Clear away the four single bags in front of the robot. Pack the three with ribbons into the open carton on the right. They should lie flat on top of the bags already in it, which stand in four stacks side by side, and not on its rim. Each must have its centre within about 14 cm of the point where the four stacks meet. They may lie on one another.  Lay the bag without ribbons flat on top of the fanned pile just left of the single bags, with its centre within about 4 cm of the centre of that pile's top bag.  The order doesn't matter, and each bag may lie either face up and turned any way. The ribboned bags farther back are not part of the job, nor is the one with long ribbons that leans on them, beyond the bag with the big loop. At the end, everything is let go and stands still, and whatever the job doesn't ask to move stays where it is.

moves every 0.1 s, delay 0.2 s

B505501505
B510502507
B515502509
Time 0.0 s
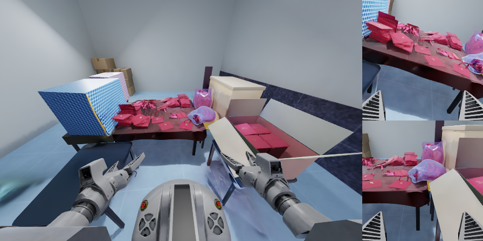C532 R569599335495535594600498506119e557560173 L443606328499539592594468515119e462559168 E500533

B518503510
B520504511
B521505511
B522505511
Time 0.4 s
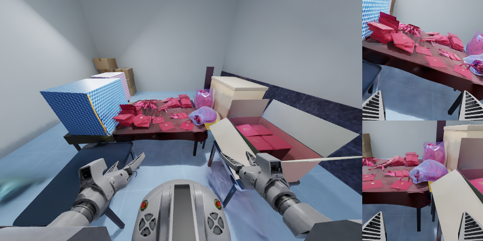C532 R567599340496535594600498506119e554560176 L441605333499539592594468514119e458559172 E500533

B522505511
B522505511
B522505511
B522505511
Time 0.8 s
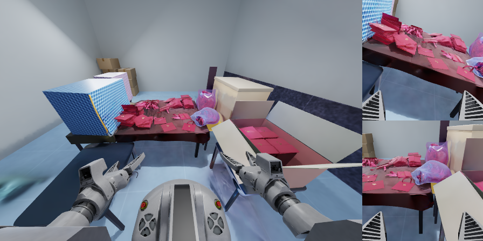C532 R567604338496535594600498505119e552565175 L441610333500539592594468514119e457564171 E500533

B522506511
B522506511
B522506511
B522505511
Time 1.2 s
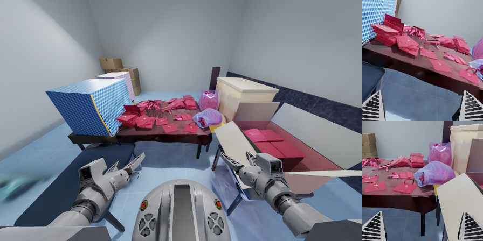C532 R566602337496535594600498505119e552563174 L440608332500539592594468513119e456562170 E500533

B522505512
B521505512
B521505511
B521505511
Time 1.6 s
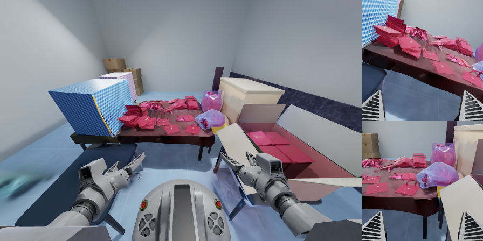C532 R568602338494535594600498507119e557563175 L442608331498539592593468516119e462562170 E500533

B522505511
B522505511
B522506511
B522506511
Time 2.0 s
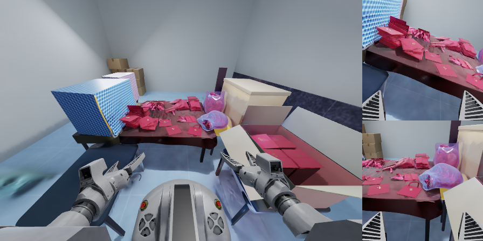C532 R567600337496535594600498505119e552561174 L441606332500539592594468513119e457560171 E500533

B522506511
B522505511
B522505511
B522505511
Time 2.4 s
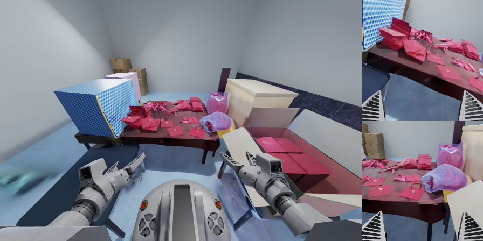C532 R567598335496535594600498505119e553559172 L441604329499539592594468514119e458558168 E500533

B522505511
B522505511
B522505511
B522505511
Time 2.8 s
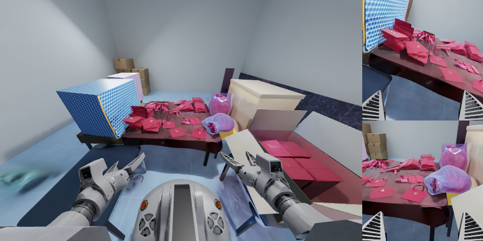C532 R568602340496535594600498505119e553563177 L442608335500539592594468514119e458562173 E500533

B522505511
B522505512
B522505512
B522505511
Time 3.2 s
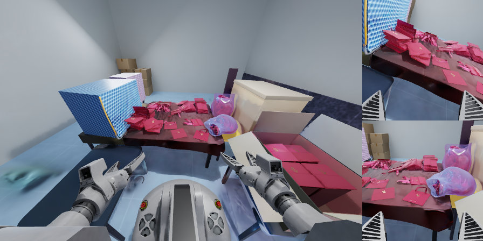C533 R568601339497535594600498504119e553562176 L442607335501539592594468513119e457561174 E500533

B522505511
B522505511
B522505511
B522505511
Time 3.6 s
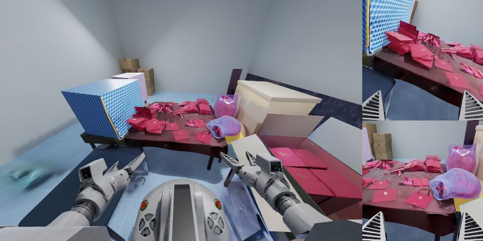C532 R569601336497535594600498504119e553562173 L442607331500539592594468513119e458561169 E500533

B522505511
B522505511
B522505511
B522505511
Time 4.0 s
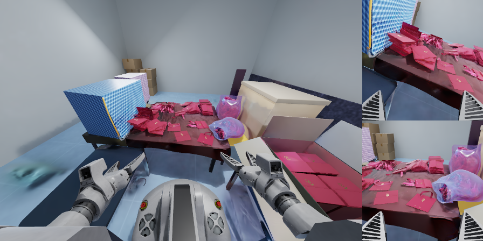C532 R568601336496535594600498505119e554562173 L442607331500539592594468514119e458561170 E500533

B522505511
B522505511
B522505512
B522505512
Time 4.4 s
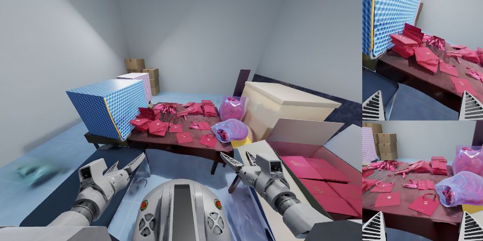C532 R567602333496535594600498505119e553563170 L441608327500539592594468514119e458562166 E500533

B522505511
B522505511
B522505511
B522505511
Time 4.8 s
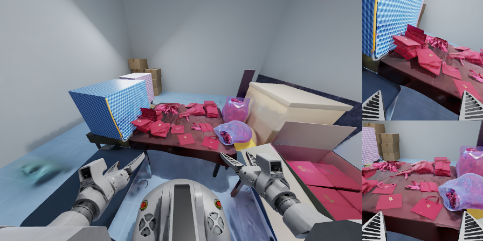C532 R565604335495535594600498506119e552565172 L438610328499539592594468514119e456564167 E500533

B522505511
B522505511
B522505511
B522505511
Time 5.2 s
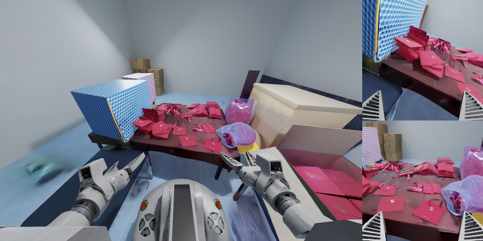C533 R567604339496535594600498505119e553565176 L441611333500539592594468514119e457564172 E500533

B522505511
B523505511
B523505511
B523505512
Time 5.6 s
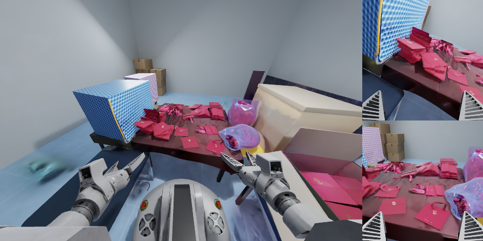C532 R565599338497535594600498504119e550560175 L439605334500539592594468513119e454559172 E500533

B522505511
B522505511
B522505511
B522505511
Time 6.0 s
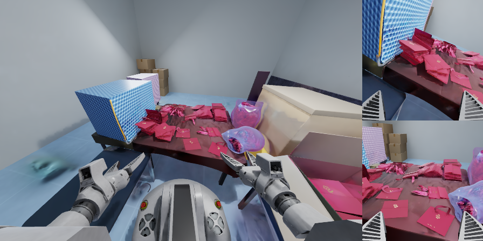C532 R566603338496535594600498505119e551564175 L440609333500539592594468514119e456563171 E500533

B522505511
B522504512
B522504512
B522504512
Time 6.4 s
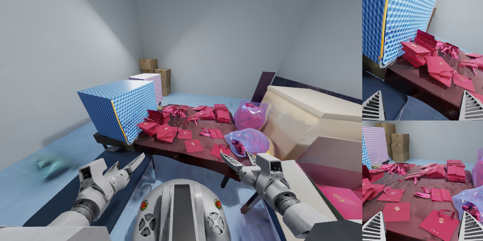C532 R568602336496535594600498505119e553564173 L442609331500539592594468514119e458562169 E500533

B523505511
B523505511
B523505511
B522505511
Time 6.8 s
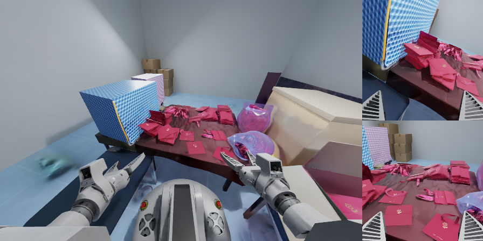C532 R566603341497535594600498504119e551564178 L440610336500539592594468513119e456563174 E500533

B522504511
B522504511
B522504511
B522505511
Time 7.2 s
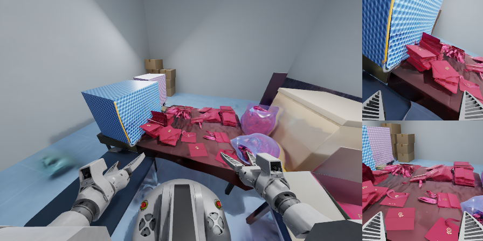C532 R567603337496535594600498505119e554564174 L441609331499539592594468514119e458563170 E500533

B523505511
B523505511
B523505511
B523504511
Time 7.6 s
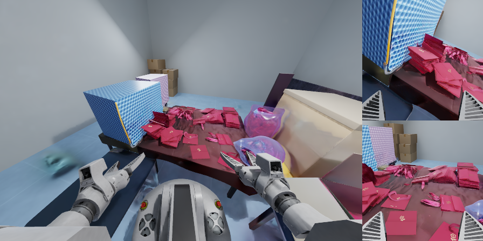C532 R567600338495535594600498506119e554561175 L441607331499539592594468515119e459560170 E500533

B522504511
B522504511
B522504511
B522505511
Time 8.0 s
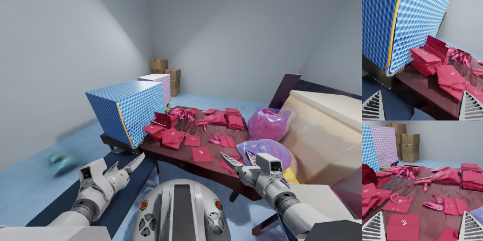C532 R569600336496535594600498505119e555561173 L443606330500539592594468514119e460560169 E500533

B522505512
B522505512
B523504511
B523504511
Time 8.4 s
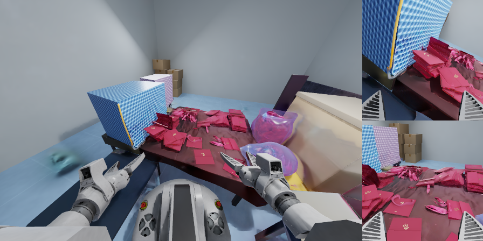C533 R569600337496535594600498505119e556561174 L443607331499539592594468514119e460560170 E500533

B523504511
B523504511
B517504508
B512503505
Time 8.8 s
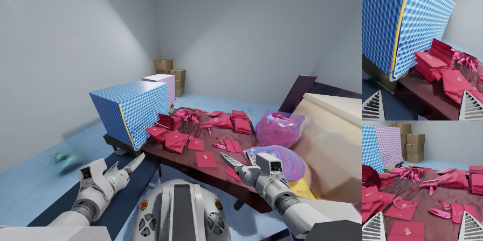C532 R567601339496535594600498505119e554563175 L441608333499539592594468514119e458561171 E500533

B508502502
B505501501
hold
hold
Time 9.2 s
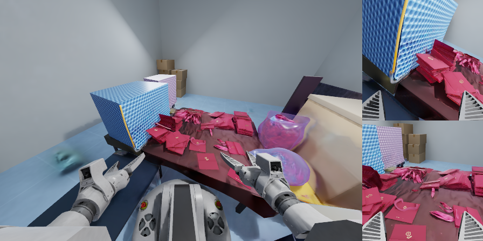C532 R568605339496535594600498506119e556567176 L442611333499539592594468514119e460565172 E500533

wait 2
R511509503498497489490
R522517505496494478490
R525522507494492474485
R524522507494491474490
R524521507495491474486
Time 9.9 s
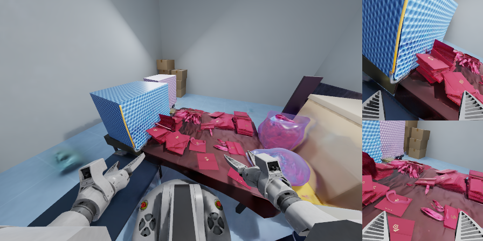C532 R574609340498538592597478511106e563570178 L442611333499539592594468514119e460565172 E500533

R524521507495491474491
R524522507494492474486
R523522507494492474490
R522523507495492474485
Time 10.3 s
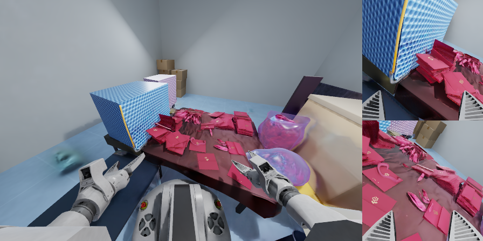C532 R585618343503544590580445524086e579574182 L442611333499539592594468514119e460565172 E500533

R522525507495492474490
R527532509494493474484
R531539512493494473489
R530540514493494473483
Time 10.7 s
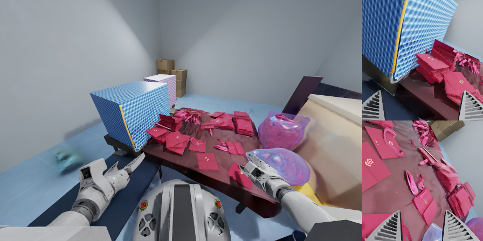C532 R594629346511548587551422536064e595574189 L442611333499539592594468514119e460565172 E500533

R527537515494494473489
R521532515496496482493
R518527517498499491500
R512525518499500497500
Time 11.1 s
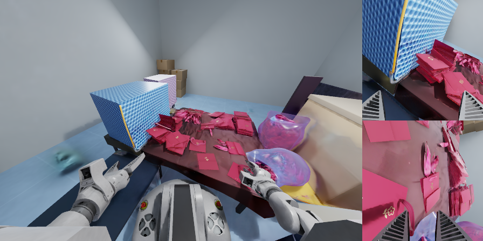C532 R604646350521550584518413547043e606578200 L442611333499539592594468514119e460565172 E500533

R509524519
R503514513
R501503506
R500499502
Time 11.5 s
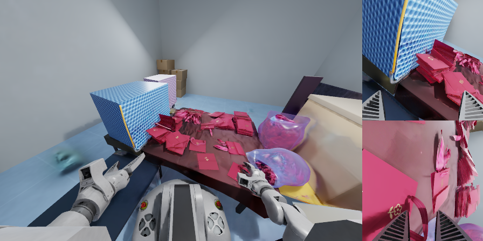C532 R609657356523550583513413549043e606583207 L442611333499539592594468514119e460565172 E500533

hold
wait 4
R498504497
R496508494
R495510494
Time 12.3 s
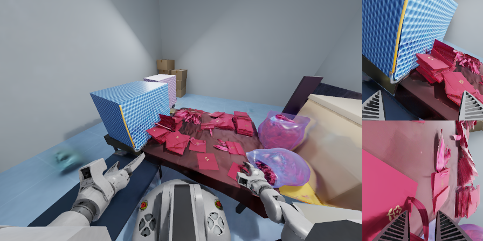C532 R609658356523550584513413548043e606584208 L442611333499539592594468514119e460565172 E500533

R497508497
R498505498
R498504498
R496503497
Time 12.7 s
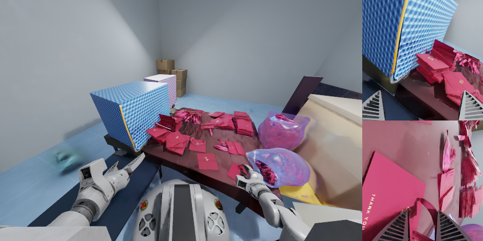C532 R607661354523550583514414548043e604585207 L442611333499539592594468514119e460565172 E500533

R494503495
R491503490
R489502486
R486502482
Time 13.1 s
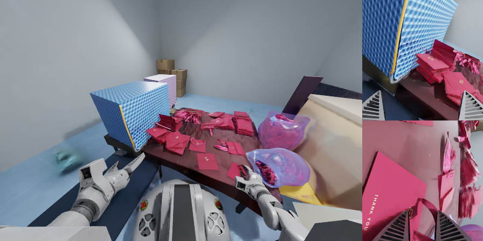C532 R606662353523549584513413547042e603585206 L442611333499539592594468514119e460565172 E500533

R484502480
R483502477
R482502476
R485502480
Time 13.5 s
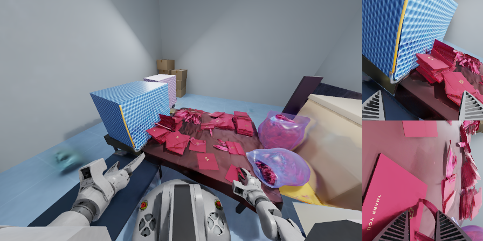C532 R600662347523549584513413547041e601584202 L442611333499539592594468514119e460565172 E500533

R490502484
R495502490
R499502495
R500502497
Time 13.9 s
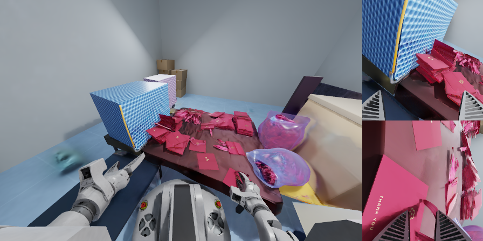C532 R594662341523549584513413547041e599582198 L442611333499539592594468514119e460565172 E500533

R500502497
R500502497
R500502497
R501502498
R501502498
R501501498
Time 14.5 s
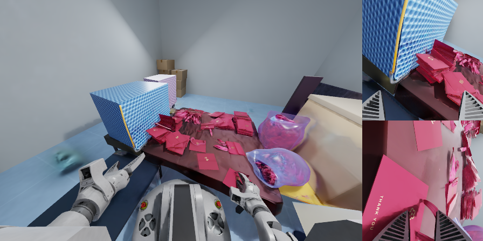C532 R594662340523549584513413547041e599581198 L442611333499539592594468514119e460565172 E500533

R501501499
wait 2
R500490497
R500479495
R497481477505500498500
R494490459511500496500
R491501446511500497500
R492502446510500497500
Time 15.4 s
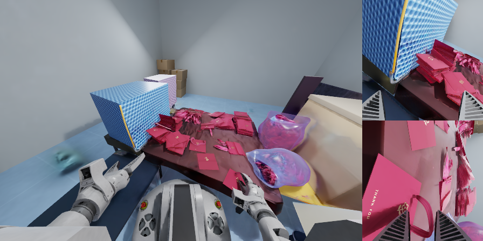C532 R594656334524545586512411543041e598577193 L442611333499539592594468514119e460565172 E500533

R491502446510500497500
R491503446510500497500
R495503468506500499500
R498502490
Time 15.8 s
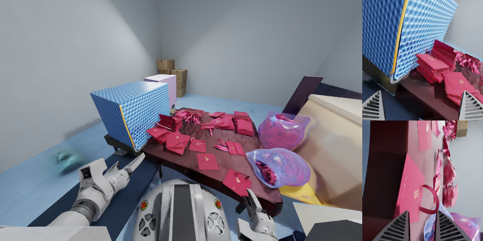C532 R591656312526529592507404528041e589569181 L442611333499539592594468514119e460565172 E500533

R499497501
R500497501
R500497502
R500497502
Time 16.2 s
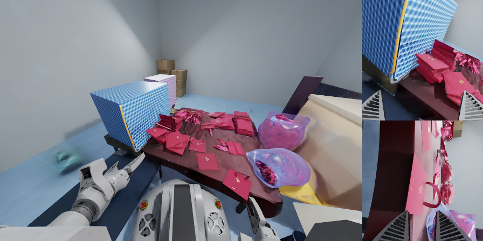C532 R591658307526527593507404526041e586567179 L442611333499539592594468514119e460565172 E500533

R500498502
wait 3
R501508501
R501517501
R500521502
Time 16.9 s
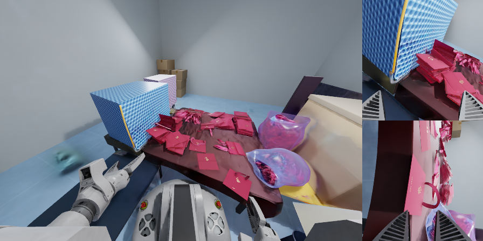C532 R591658307526526593507404525041e586568179 L442611333499539592594468514119e460565172 E500533

R498521502
R499515504
R500509506
R502504516
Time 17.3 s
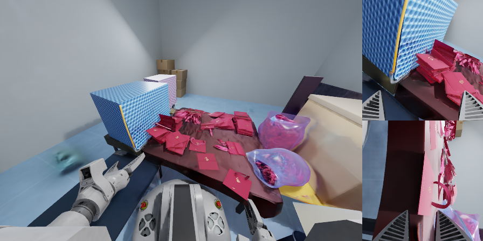C532 R591665307526526593507403525041e584573182 L442611333499539592594468514119e460565172 E500533

R505503524
R508501528500500500495
R509500529500500499495
R506495518500500499461
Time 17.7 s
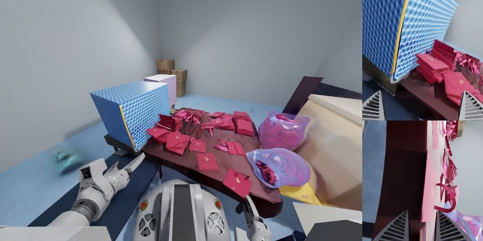C532 R592668314526527593507404525040e584576185 L442611333499539592594468514119e460565172 E500533

R503489507500500499464
R501489501500500500485
R500494498499500500493
R500489497499500499494
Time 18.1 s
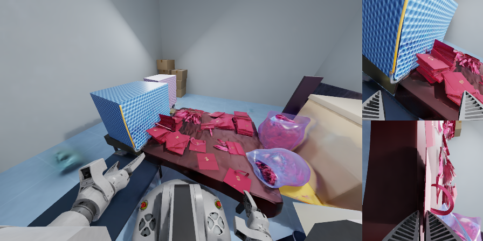C532 R594664321526525593507403524007e586578187 L442611333499539592594468514119e460565172 E500533

R500481497499499499494
R500478497
R499476498e503484489
R500486498e499490493
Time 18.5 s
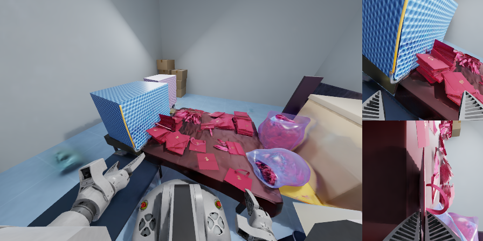C532 R594658320526526593508403525005e588575185 L442611333499539592594468514119e460565172 E500533

R500496497
hold
hold
hold
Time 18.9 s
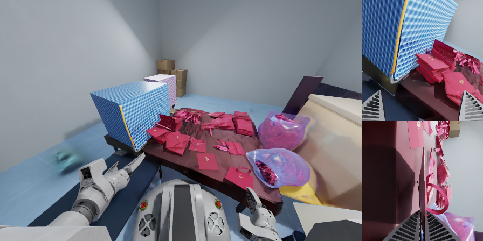C532 R594654320526526593507403525005e588571183 L442611333499539592594468514119e460565172 E500533

R510474495501503499496
R520449490502506499496
R524441481502507499496
R524443476501507499496
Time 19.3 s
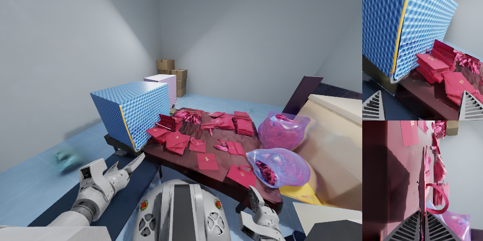C532 R597646320528524593507403523005e589567180 L442611333499539592594468514119e460565172 E500533

R527452465501510499496
R530458456501514498496
R533467448501516498496
R534471445501516499496
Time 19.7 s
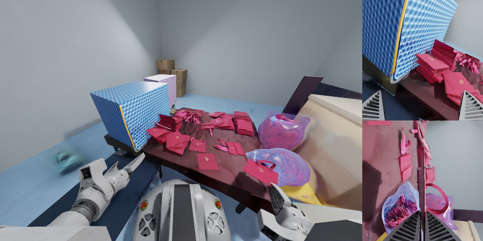C532 R608624310540521589509402519005e587550172 L442611333499539592594468514119e460565172 E500533

R534478441500517500496
R532480440500518500496
R531486438500523500496
R530491436500526500496e442487500
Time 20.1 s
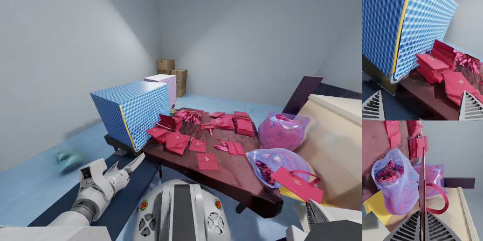C532 R622612289560518578510402514005e575535166 L442611333499539592594468514119e460565172 E500533

R534493436500527500496e441495505
R535493436500528500496
R542496442499525501496
R548498450499522502496
